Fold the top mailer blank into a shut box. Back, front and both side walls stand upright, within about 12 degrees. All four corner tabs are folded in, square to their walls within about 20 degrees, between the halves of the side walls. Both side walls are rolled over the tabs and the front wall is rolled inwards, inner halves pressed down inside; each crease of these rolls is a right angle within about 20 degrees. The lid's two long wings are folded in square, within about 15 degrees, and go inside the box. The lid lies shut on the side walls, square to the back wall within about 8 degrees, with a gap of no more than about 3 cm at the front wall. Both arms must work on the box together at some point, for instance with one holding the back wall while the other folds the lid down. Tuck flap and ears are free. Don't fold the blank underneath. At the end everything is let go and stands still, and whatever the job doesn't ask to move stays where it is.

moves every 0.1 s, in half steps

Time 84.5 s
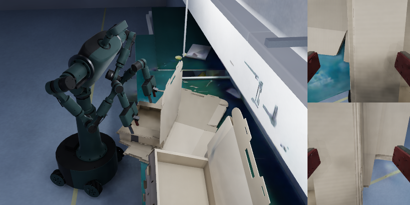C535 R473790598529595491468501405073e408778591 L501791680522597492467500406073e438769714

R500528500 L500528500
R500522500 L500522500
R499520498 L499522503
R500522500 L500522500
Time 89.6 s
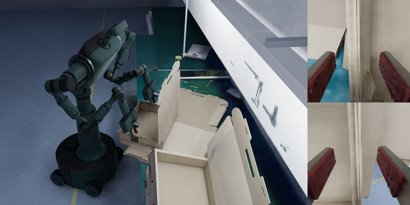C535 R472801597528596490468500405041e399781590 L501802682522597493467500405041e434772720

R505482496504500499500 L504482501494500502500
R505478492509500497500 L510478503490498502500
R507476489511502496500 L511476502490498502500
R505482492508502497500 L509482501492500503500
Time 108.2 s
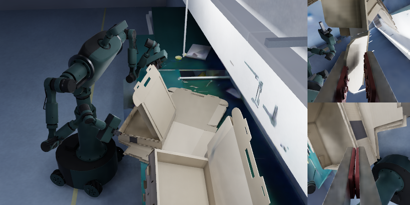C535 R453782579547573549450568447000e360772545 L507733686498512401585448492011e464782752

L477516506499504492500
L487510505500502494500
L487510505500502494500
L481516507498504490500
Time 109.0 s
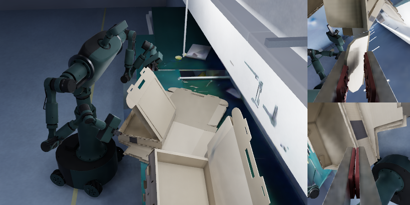C535 R453782579547573549450568447000e360772545 L498739689496511401576436490011e451784755

L481518507500502489500
L481520507499502492500
L481520507499504492500
L487512505500502494500
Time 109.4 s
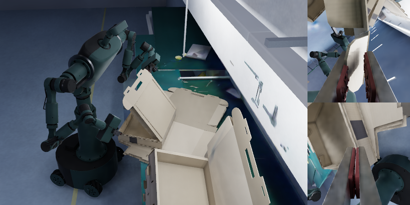C535 R453782579547573549450568447000e360772545 L494742690494511401571431489011e445784757

L489514504500502494500
L482518504498502490500
L481520505500502489500
L483522506501502491500
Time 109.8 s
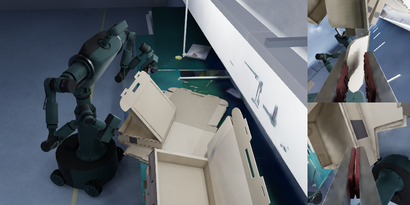C535 R453782579547573549450568447000e360772545 L491746691494511401566426488011e439784758

L489514504
L489514504500502494500
L485520506498502490500
L483522506499502492500
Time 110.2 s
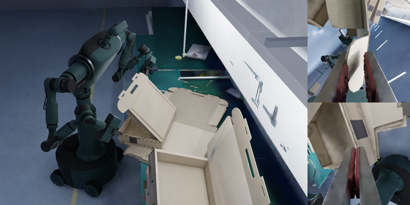C535 R453782579547573549450568447000e360772545 L488749692493511401561422487011e434783759

L482522504501502491500
L488516502500502494500
L491516503500502494500
L487520505501502491500
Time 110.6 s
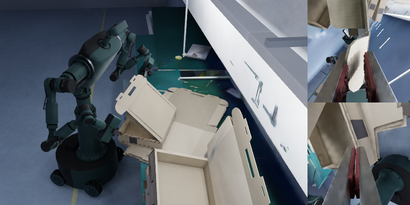C535 R453782579547573549450568447000e360772545 L485753693492512401555417486011e428782760

L485522506501502491500
L485524506498502490500
L491516503500500494500
L491516503501500496500
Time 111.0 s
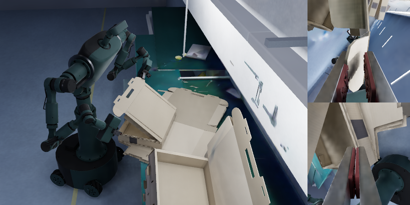C535 R453782579547573549450568447000e360772545 L482758694492512401549414486011e423781761

L489522504501502491500
L488526502500502489500
L488526502500502489500
L491516503
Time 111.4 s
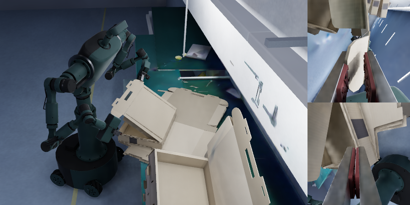C535 R453782579547573549450568447000e360772545 L480762695491513401542411485011e418779762

L491516503500500494500
L491522503498502490500
L489524504501502491500
L489526504501500491500
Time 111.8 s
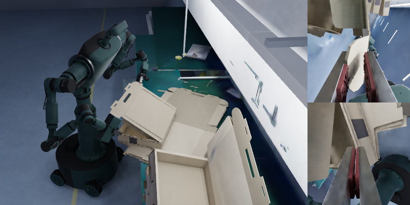C535 R453782579547573549450568447000e360772545 L478766696491513401536408484011e415778763

L492518503500500494500
L494518502500502494500
L492524503501502491500
L491526503501500491500
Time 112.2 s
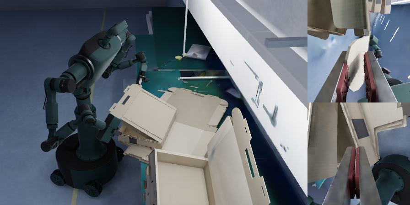C535 R453782579547573549450568447000e360772545 L476771696491514401529406484011e411777763

L492526503500500489500
L494518502500500494500
L494518502501500496500
L494524502501502491500
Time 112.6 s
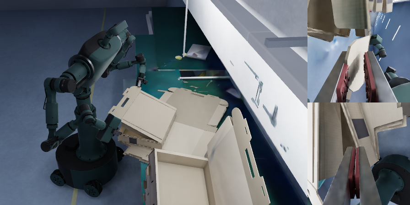C535 R453782579547573549450568447000e360772545 L475776697492514401523404484011e408775764

L492528503500502489500
L492528503500500489500
L494518502
L496516501502500495500
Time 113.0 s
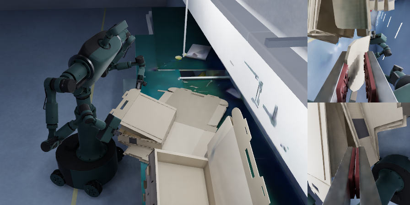C535 R453782579547573549450568447000e360772545 L473781697492515401516403484011e406774764

L496520501501500491500
L496522501500500494500
L498520501500500494500
L498516501502500493500
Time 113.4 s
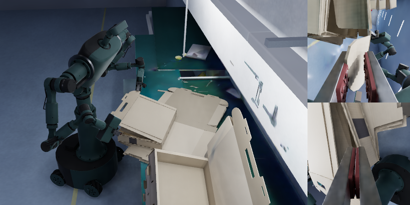C535 R453782579547573549450568447000e360772545 L473785697493516402510402483012e405773764

L498514501
L498512501501500497500
L498512501501500496500
L498512501501500496500
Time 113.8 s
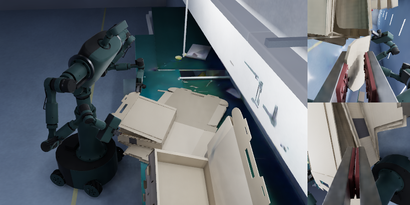C535 R453782579547573549450568447000e360772545 L472787697493516402508402483012e404773764

L498510501501500496500
L498510501
L498510501499500498500
L500510500501500496500
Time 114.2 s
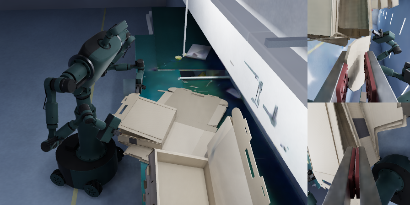C535 R453782579547573549450568447000e360772545 L472789697493516402505402483012e404773764

L500510500
L498510501501502497500
L498510501501500496500
L498510501
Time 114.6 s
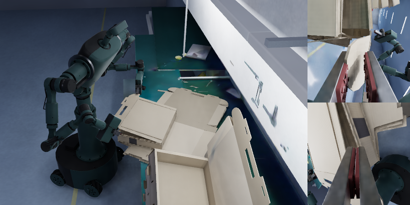C535 R453782579547573549450568447000e360772545 L472791697494517402502401483012e404773764

L498510501499500498500
L498510501501502496500
L500508500
L500504500
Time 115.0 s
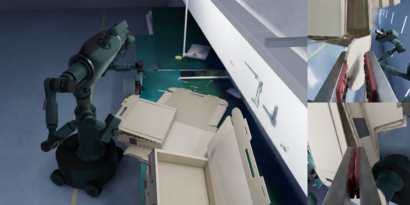C535 R453782579547573549450568447000e360773545 L471793697494517402500401483012e403772764

hold
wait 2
R502500510
R504500522
R504502528
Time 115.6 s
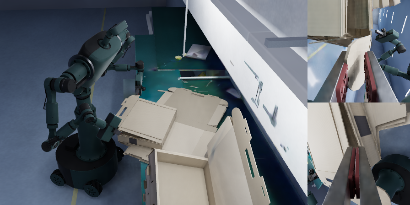C535 R454782582547574549449568446000e361773546 L471793697494517402500401483012e403772764

R504502528499500503500
R505500526
R505500526
R505500526
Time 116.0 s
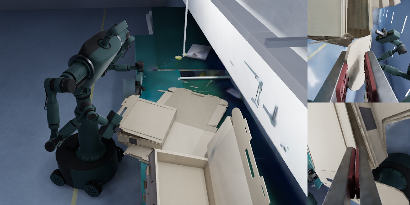C535 R454783588546575548448567446000e364775548 L471793697494517402500401483012e403772764

R505500526
R505500526
R506502528
R506502528
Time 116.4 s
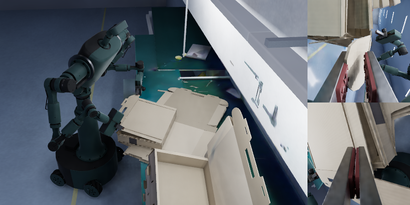C535 R455783593546575548448567446000e366776550 L471793697494517402500401483012e403772764

R503500526
R503500526
R505502526
R505502526
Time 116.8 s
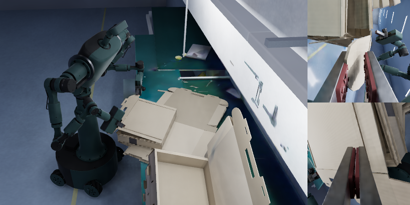C535 R456784599546575548448567446000e369777553 L471793697494517402500401483012e403772764

R505500526
R506506523
R506514523
R506516523
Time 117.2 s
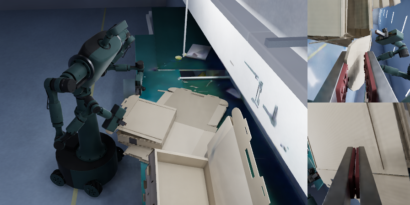C535 R458784604547574548449567446000e370779556 L471793697494517402500401483012e403772764

R508514521
R506520515 L500504500
R502524510 L500510500
R499526504 L500512500500500500504
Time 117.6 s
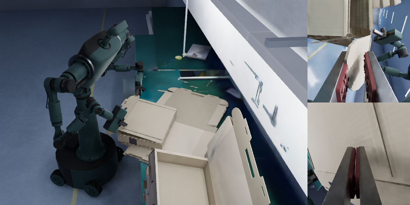C535 R459788607547574548449567446000e368779559 L471794697494517402500401483012e403772764

R501526502 L500512500
R501526502 L500512500500500500505
R498526501 L500512500
R498524501 L500512500500498500505
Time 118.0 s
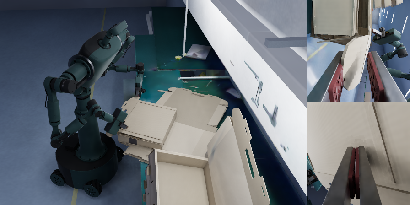C535 R459794608547574549450568446000e364779561 L471797697494517402500402483020e404773764

R501524502 L500512500
R501514502 L504506511500500500506
R498504501 L508500523500500500505
L510498526
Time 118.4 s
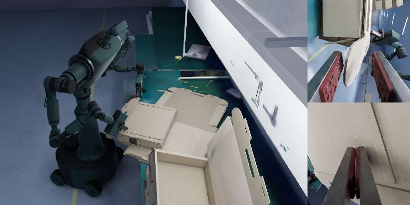C535 R459797608547574548449567446000e362779561 L473799700495518402500402482027e404773766

L507498519
L507498519497500499505
L508498523498500501505
L509498524
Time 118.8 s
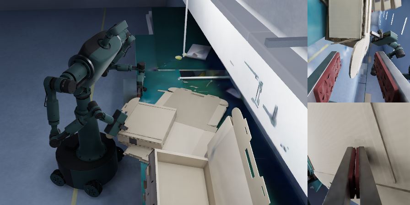C535 R459797608547574548449567446000e362779561 L474799704495517402500401483031e406773770

L507498519
L507498519499500498505
L508498523500500500505
L507498525
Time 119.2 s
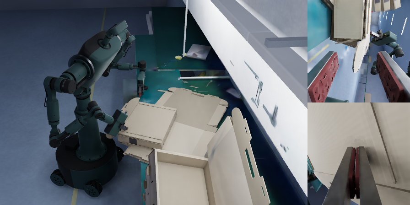C535 R459797608547574548449567446000e363779561 L476798710495517402500402483036e408774773

L505498519
R501490496501500502517 L504494511499500498512
R499478492501500502517 L503488509499500498512
R497474492500500500509 L503484509
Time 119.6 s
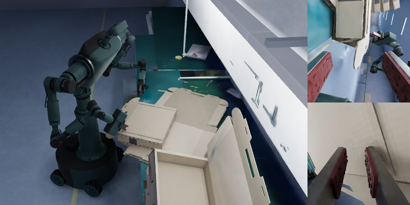C535 R458795608545575549448567446017e364779560 L477797713495517402501402483048e408774776

R499474492 L504484511
R501480496 L503490508e504500516
R498480494500500500517 L502490506500502500513
R497476492500500500517 L503486509500502500513
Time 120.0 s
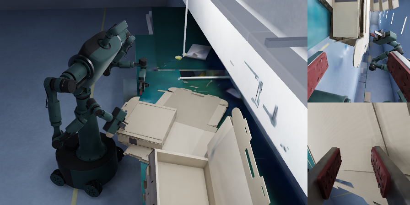C535 R458790606545575549448566446032e367779559 L477795715494517402500402483059e409774778

R499474492500500500505 L504484511
R499474492 L503484509
R500480494 L502490506
R499492498 L501496502
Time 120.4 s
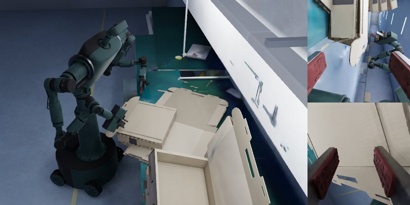C535 R458785605545575549448566446034e371779557 L478792716495517402500402483060e410774780

hold
hold
hold
hold
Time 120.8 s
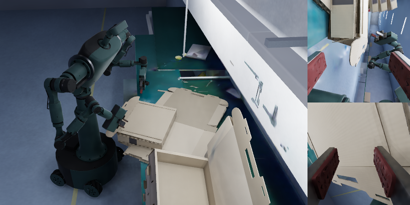C535 R458785605545575549448567446034e371779557 L478792716495517402500402483060e410774780

hold
hold
hold
hold
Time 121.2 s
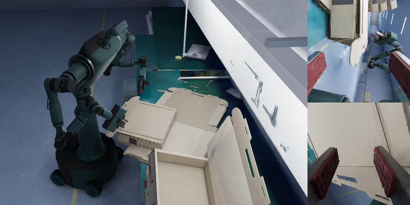C535 R458785605545575549448567446034e371779557 L478792716495517402501402483060e410774780

hold
hold
hold
hold
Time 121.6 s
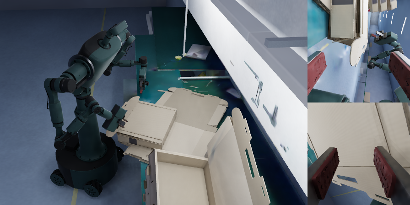C535 R458785605545575549448567446034e371779557 L478792716495517402501402483060e410774780

done
